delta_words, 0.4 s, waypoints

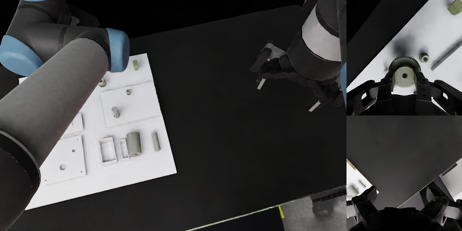R 198 453 245, -1 100 1, 89 2 -45, 85. L -252 688 444, 0 100 -1, 86 0 -51, 32. Camera 760, 0 91 41, 100 0 0

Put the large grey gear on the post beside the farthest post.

R right 0 L left 45 down 11 near 26 tipaway 0 close 32
